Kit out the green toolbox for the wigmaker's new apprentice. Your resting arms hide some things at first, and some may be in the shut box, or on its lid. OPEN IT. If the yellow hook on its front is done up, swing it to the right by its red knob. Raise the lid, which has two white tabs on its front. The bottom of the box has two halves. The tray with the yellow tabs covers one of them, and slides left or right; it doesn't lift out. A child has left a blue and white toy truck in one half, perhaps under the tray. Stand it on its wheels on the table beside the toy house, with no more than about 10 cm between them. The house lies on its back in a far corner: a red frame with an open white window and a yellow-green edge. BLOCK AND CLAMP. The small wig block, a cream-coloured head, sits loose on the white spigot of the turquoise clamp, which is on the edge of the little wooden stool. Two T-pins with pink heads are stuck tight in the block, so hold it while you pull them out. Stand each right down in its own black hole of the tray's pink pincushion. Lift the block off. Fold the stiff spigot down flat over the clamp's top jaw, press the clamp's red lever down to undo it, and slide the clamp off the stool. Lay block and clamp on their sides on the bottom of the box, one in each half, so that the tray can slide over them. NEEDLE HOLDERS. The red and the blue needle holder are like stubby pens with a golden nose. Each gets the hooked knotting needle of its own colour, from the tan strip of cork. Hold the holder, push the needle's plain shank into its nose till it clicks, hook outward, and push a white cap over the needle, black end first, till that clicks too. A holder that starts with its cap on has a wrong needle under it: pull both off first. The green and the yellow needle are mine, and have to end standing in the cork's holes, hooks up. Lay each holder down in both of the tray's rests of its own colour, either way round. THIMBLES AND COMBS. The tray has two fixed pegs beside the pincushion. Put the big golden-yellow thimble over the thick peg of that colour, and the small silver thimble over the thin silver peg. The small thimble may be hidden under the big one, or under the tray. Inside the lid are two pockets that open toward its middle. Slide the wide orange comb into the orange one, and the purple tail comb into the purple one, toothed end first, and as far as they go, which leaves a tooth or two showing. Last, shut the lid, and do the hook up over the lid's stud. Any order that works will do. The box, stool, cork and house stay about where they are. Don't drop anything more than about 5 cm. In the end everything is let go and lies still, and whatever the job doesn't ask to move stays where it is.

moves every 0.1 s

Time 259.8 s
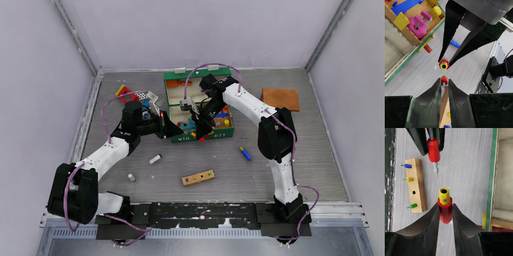C560 R500708358435566461486540591016 L485695358587532537549431446008

L501498509503501498493
L500496506503501498493
L500496504503501498493
L500497503503501499493
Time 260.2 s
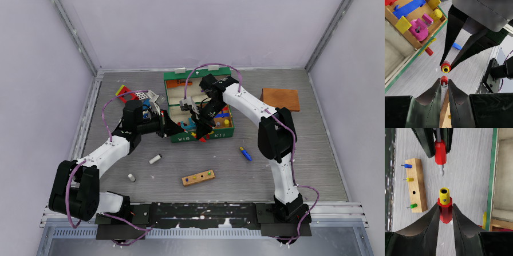C560 R500708358435566461486540591016 L485695360587532538548431446008

L500498503503501499493
L500498503
L500499502
hold
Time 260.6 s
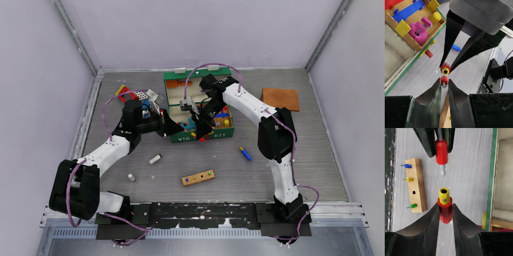C560 R500708358435566461486540591016 L485694360588530538547432444008

hold
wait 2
L502501501499501501493
L505501501499502502493
L508503500499502502493
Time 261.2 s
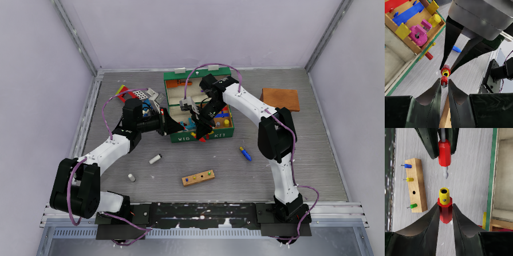C560 R500708358435566461486540591016 L486693362588529538547432443008

L509507497498502502493
L508510494498501502493
L508510495
L505508496
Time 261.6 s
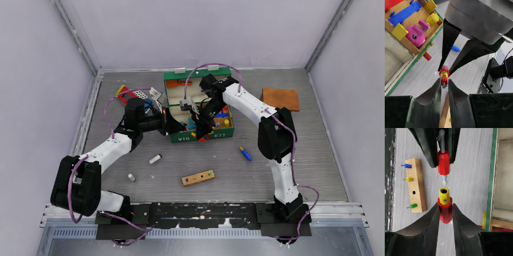C560 R500708358435566461486540591016 L487694361589530536546432443008

L503508498
L502508498498498502493
L502508498498498502493
L501508498498498502493
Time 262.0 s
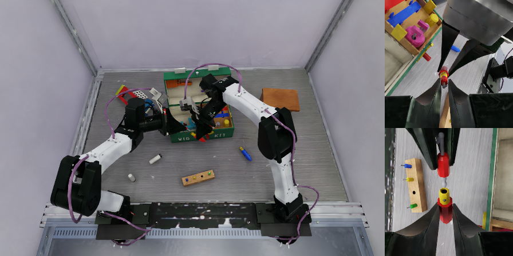C560 R500708358435566461486540591016 L488694361589530536546432442008

L501508498498498502493
L501508498
L500507498
L499506497
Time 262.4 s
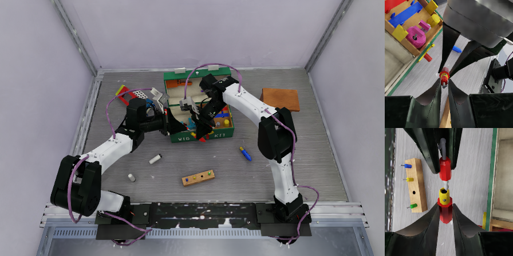C560 R500708358435566461486540591016 L488695361588531537547433443008

L499506497
L499505497
L500502498
L500501498
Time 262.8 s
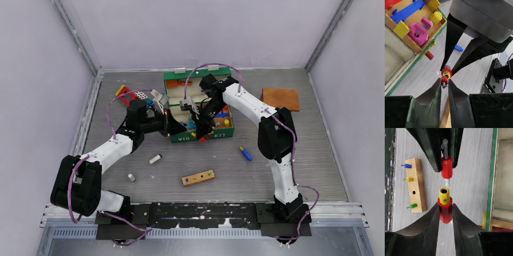C560 R500708358435566461486540591016 L488696361587532537548433444008

hold
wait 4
L502500498499501500493
L505502496499502501493
L504502497
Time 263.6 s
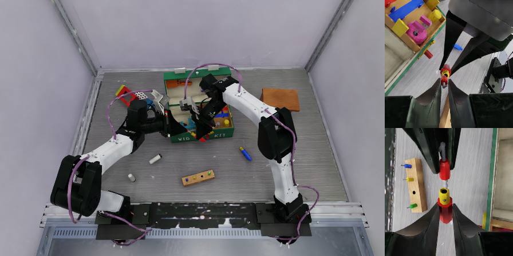C560 R500708358435566461486540591016 L489696360588532536548432444008

L503501498
hold
L500500502
L500500502
L500500502
L503502502
L505504501
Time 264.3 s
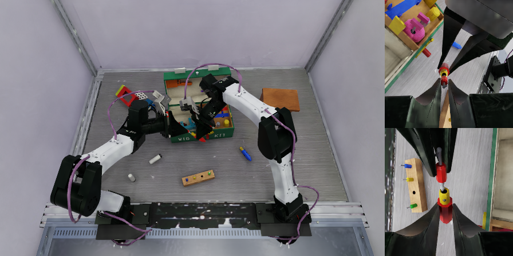C560 R500708358435566461486540591016 L489697359588533535548432444008

L508506500
L509507499
L509509499
L509509499
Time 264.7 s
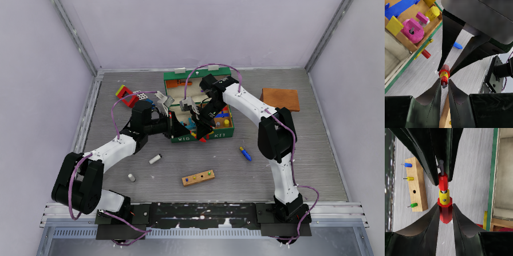C560 R500708358436566461487540591016 L492698359588533535548433444008

L507508499
L505506499
R497498499 L502505498
R496498499 L502504498
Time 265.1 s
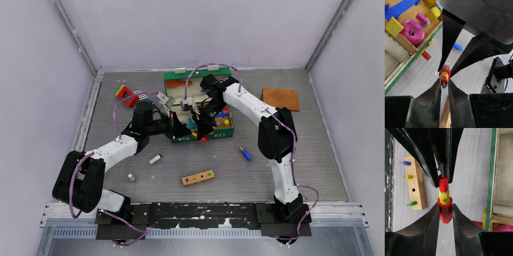C560 R501708358437567462488540591016 L492699360587533536548433444008

R496498499 L502504498
R496498499 L502504498
R496498499 L502504498
R497498499 L501503498
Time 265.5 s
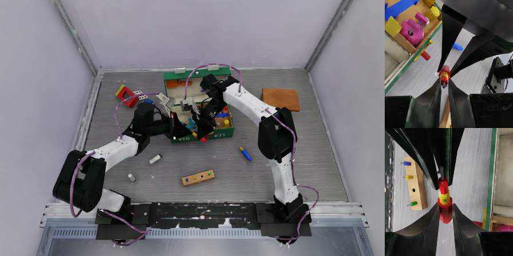C560 R501708358436567462488541591016 L493700359588532536548433443008

R497498499 L499502499
R497498499 L499502499
R497498499 L499502499
R497498499 L499502499
R497498499 L499502499
R497499499 L499502499
R497499499 L499502499
R497499499 L499502499
R497499499 L499502499
R497499499 L499502499
R498499499 L500502499499500500514
R498499499 L500502499499500500508
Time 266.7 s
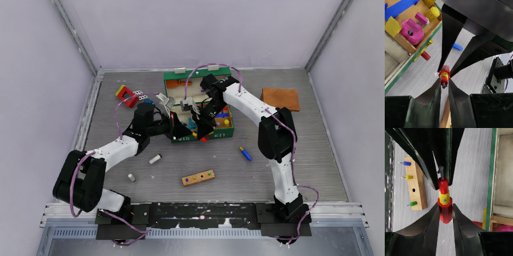C560 R500708358435565461487540591016 L493700359588533535548432444013

R498499499 L499502499499500500507
R505503500500501497490 L500496501
R511504501499502495490 L500492504503499499500
R512505501499502494490 L500492504503499499500
R512505501499502494490 L500492504503499499500
R510505500500502495490 L500492504503499499500
R510504500500502495490 L500493504503499499500
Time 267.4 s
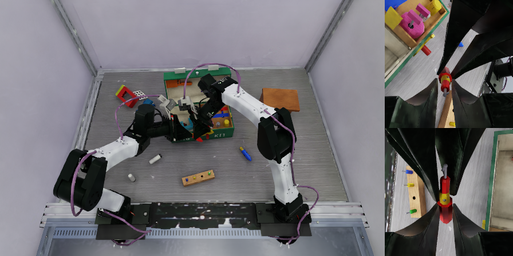C560 R497707358433563461484539590016 L493702358588534534548431446016

R509504500500501495490 L492485505503499499500
R507501502501501496490 L483477507503499500500
R503499502 L478474506503500500500
R500498502 L475472505504501500500
